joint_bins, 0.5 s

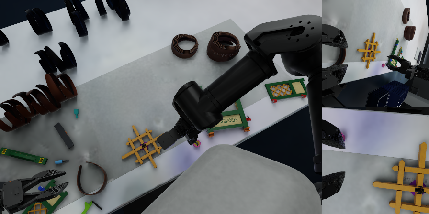R joints -98 -33 129 -124 -63 59 4, 304 -163 48, 4 -3 -100, 99 15 4, 49. L joints -3 68 -21 -79 45 -9 -83, 333 313 159, -4 -91 -41, -97 -6 23, 34. Camera 165 21 872, 34 -17 -93, -44 -90 0

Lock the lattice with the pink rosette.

109 109 157 100 125 112 114 137 128 128 128 128 128 128 128 95
